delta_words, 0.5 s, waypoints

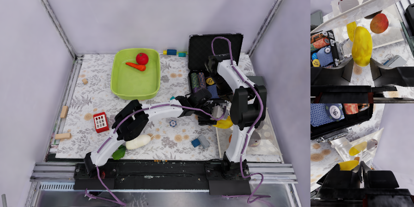R 356 806 492, 57 82 -5, 82 -57 -4, 2. L 270 874 421, 81 59 -9, -25 20 -95, 53. Camera 950, -2 86 51, 100 2 0

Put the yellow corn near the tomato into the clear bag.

R right 0 tipaway 0 close 2 L right 30 down 27 near 12 tipnear 2 tipleft 2 close 10
